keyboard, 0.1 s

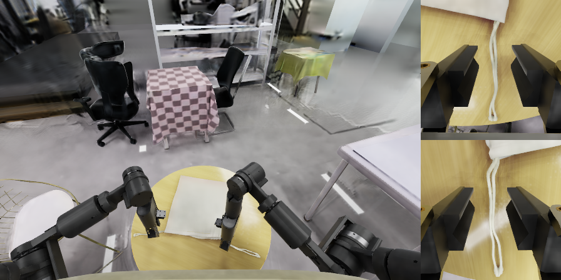R 66 750 301, -1 100 0, 43 1 90, 29. L -223 751 347, 0 100 1, 14 1 -99, 30. Base. Camera 787, 0 63 78, 100 0 0

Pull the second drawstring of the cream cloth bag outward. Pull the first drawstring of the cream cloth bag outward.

R> d3 f8 s1 x1 L> f5 x1
